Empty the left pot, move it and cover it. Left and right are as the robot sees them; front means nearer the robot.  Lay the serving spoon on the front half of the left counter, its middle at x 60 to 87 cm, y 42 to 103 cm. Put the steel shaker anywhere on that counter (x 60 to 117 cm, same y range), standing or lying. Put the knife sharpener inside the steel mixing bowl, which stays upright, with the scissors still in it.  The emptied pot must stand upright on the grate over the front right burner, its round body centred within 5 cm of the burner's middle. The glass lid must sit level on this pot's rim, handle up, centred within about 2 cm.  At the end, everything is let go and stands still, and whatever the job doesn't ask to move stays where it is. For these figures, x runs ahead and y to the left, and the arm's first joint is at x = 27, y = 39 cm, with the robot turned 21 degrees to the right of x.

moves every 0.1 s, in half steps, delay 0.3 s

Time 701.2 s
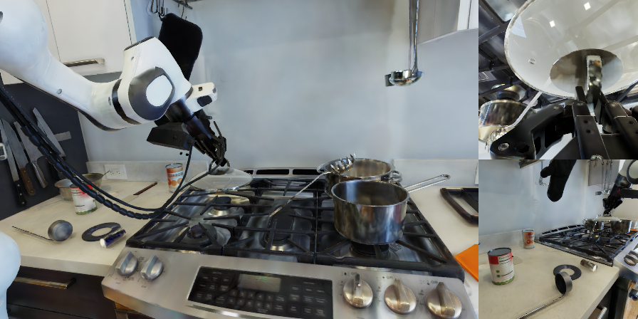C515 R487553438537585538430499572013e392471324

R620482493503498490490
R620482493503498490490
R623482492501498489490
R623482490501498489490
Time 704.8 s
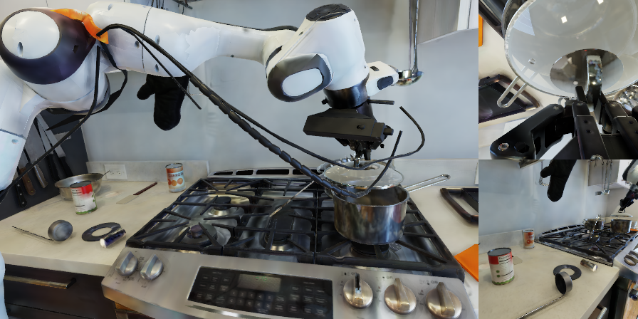C515 R571549416537583541429497570013e428490375

R511500496
R506498501
R504498502
hold
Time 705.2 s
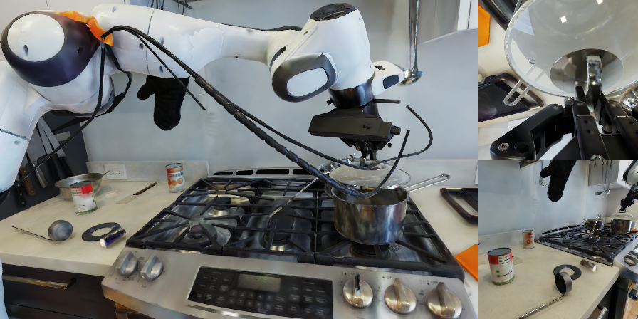C515 R573550415539583540429499570013e429491375

hold
hold
hold
R496502498
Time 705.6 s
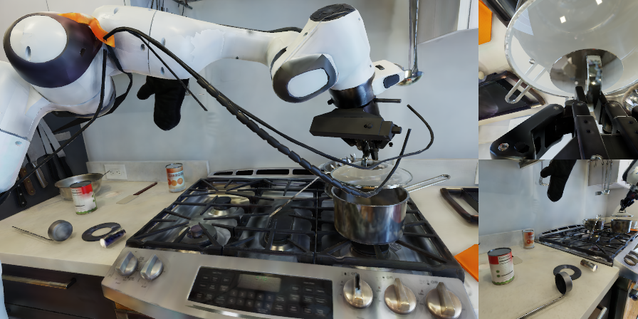C515 R574549415540583540429500571013e430491375

R496502498
R496502498
R496502498
R496502498
R495518497
R495530497
R495538497
R496530500
R497526501
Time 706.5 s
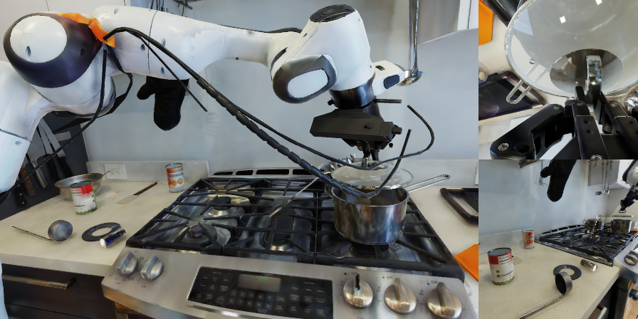C515 R574551415540583539430500571013e430491375

R498520504
R498518504
R500518504
R501520503
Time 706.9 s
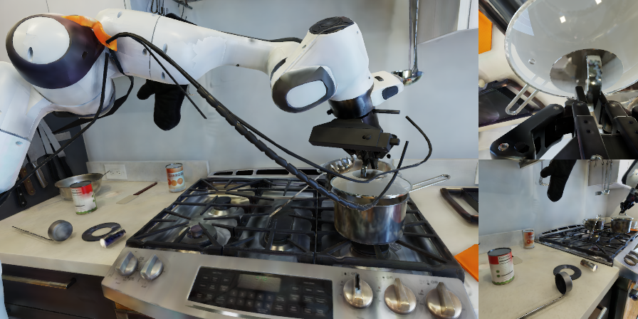C515 R574555414540583538430501571013e430491375

R501520503
R501516503
R501510503
R501504503
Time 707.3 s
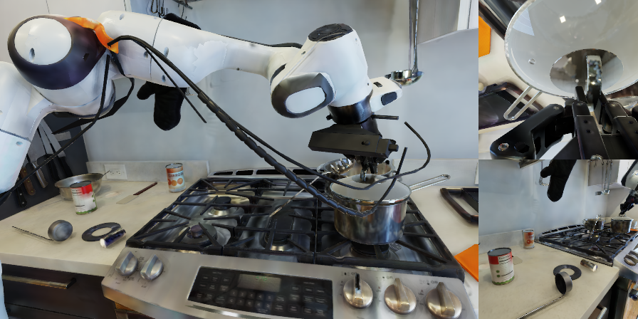C515 R573558414540584538430501571013e430492376

R501504503
R501504503
R501504503
hold
hold
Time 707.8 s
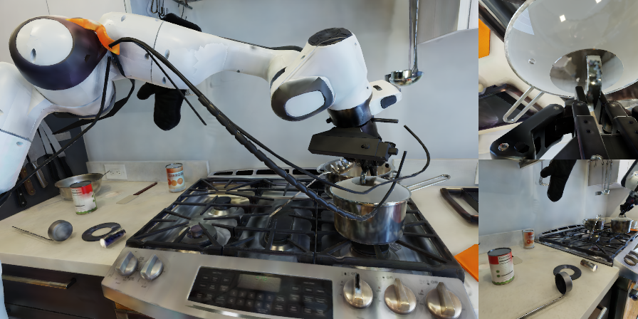C515 R573559414540583538430501571013e430492376

hold
hold
hold
R500500500499500502540
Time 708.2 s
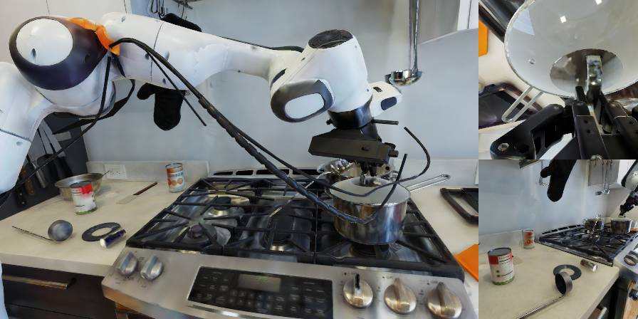C515 R573559415540583539429500571013e430492376

R500500500499500502540
R500500500499500502540
R500500500499500502531
R500502500499500502522
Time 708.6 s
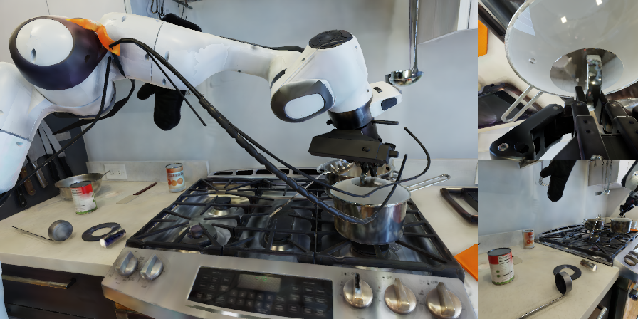C515 R573559415540583540429500571024e430492376

R500502500499500502512
hold
hold
hold
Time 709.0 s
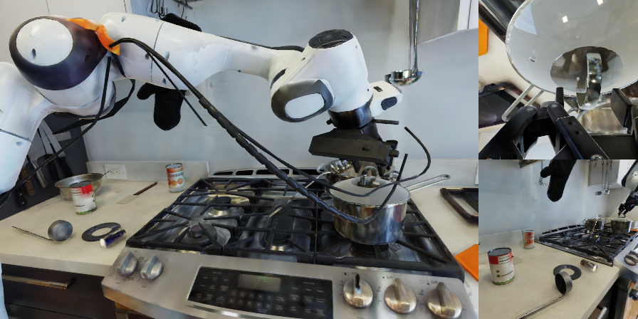C515 R574559415540583540429500571056e430492376

hold
hold
hold
hold
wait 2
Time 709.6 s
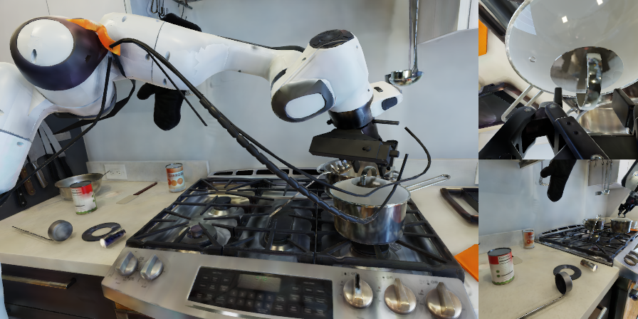C515 R574559415540583540429500571055e430492376

hold
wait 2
R489482490
R478464480
R467448472
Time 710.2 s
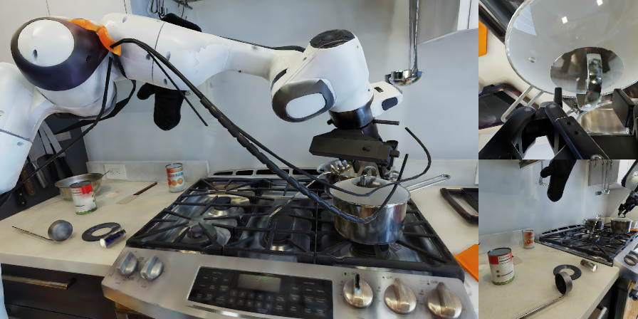C515 R574560415539583539429500571055e430492376

R455434469
R444430470
R436434471
R432440471505498503500
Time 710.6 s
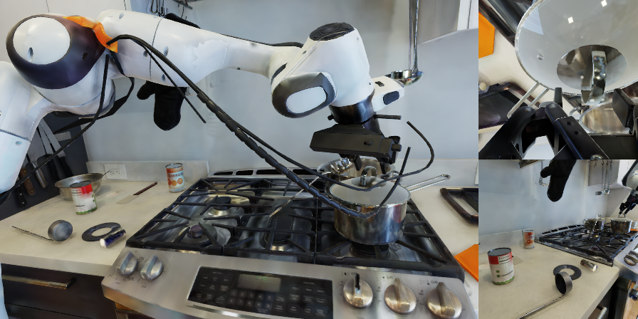C515 R574555411540584537430502571055e429490374

R430444470505498503500
R441464480505498503500
R451484491507498504500
R461500498505498503500
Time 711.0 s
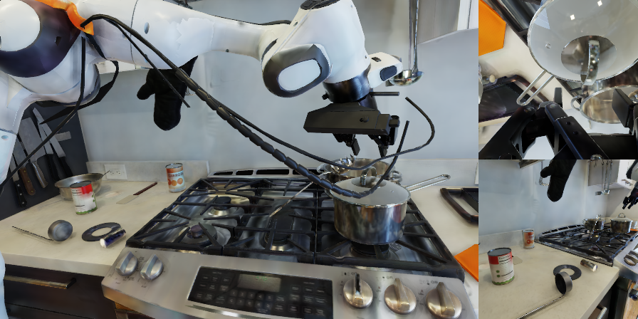C515 R570545407541583537430503571055e425485370

R469510500
R474510503
R477506502
R481502502
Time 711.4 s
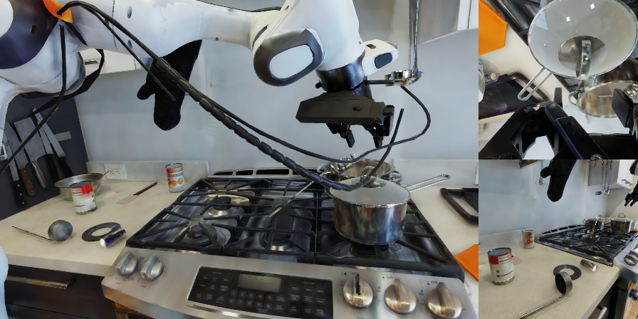C515 R566541405541583538430502571055e421482366

R487498498
R495496497
hold
hold
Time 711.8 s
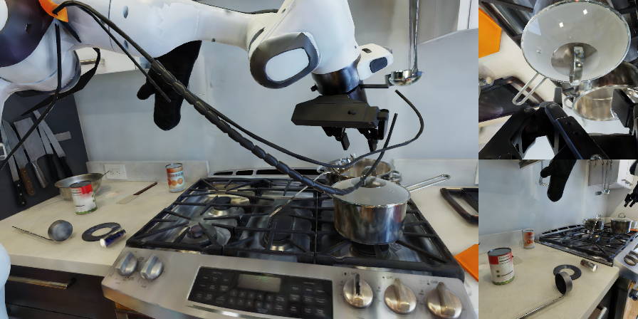C515 R563542406539583539429500571055e419481366

R504500500
R504502500
R504502500
R504502500
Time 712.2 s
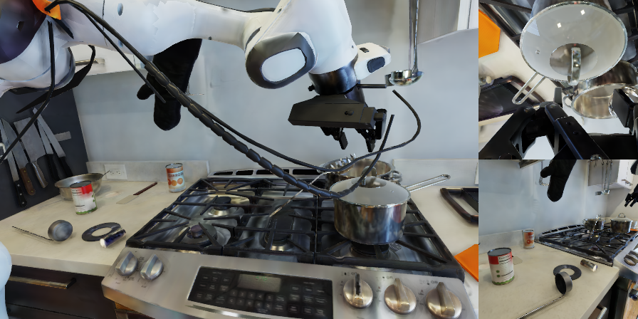C515 R562541405540583540430500571055e418480365

R504502500
R504502500
R504502500
R504502500
R504502500
R504502500
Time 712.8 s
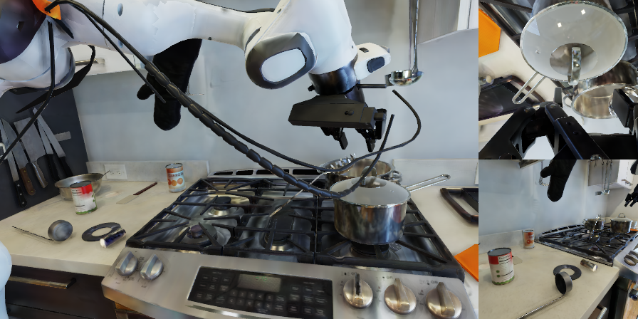C515 R562541405540583540429500571055e418480365

R504502500
R504500500
R504500500
R504498500
R504498500
R504496500
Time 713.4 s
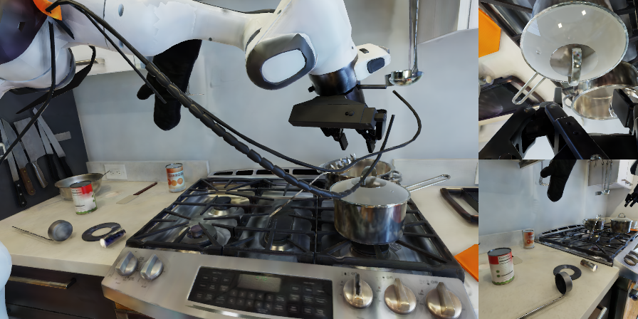C515 R562542405540583539429501571055e418480365

R503496499
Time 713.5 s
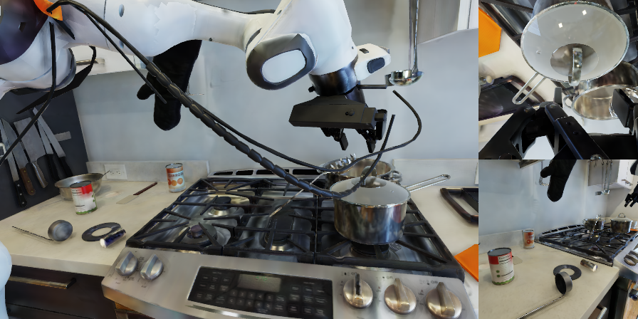C515 R563542405540583539429501571055e418480365

done
